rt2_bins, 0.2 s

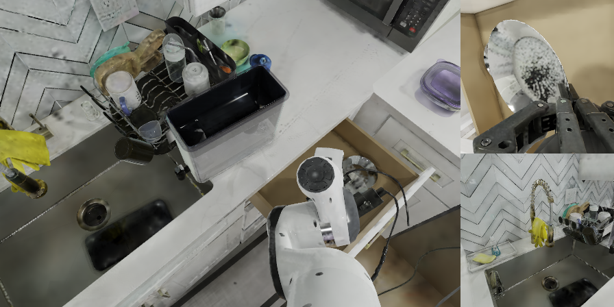R 600 -249 268, 28 -33 -90, -56 71 -43, 4. Camera 253 -13 1118, 44 7 -89, 16 -99 0

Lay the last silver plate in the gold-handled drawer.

0 127 125 111 127 129 131 254
